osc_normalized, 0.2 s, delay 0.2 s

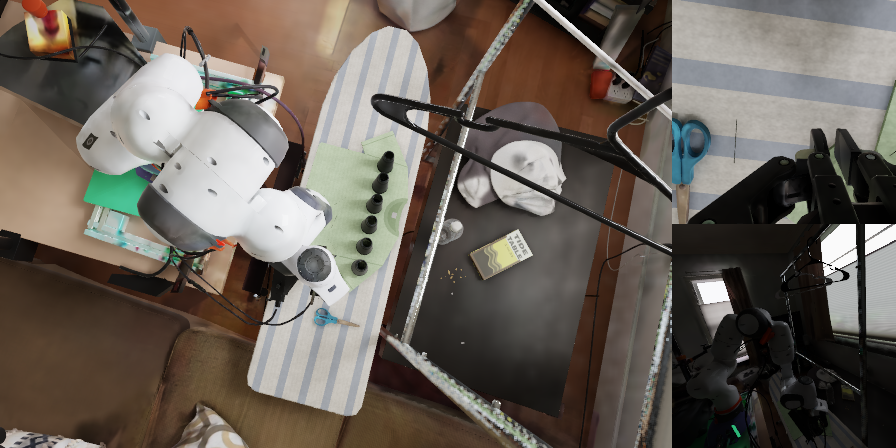R 373 -157 194, -1 1 -100, -17 99 1, 10. Camera 435 -202 1425, -5 15 -99, 95 30 0

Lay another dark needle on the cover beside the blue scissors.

[-0.045, 0.111, -0.002, 0.000, 0.000, 0.045, 0.66]
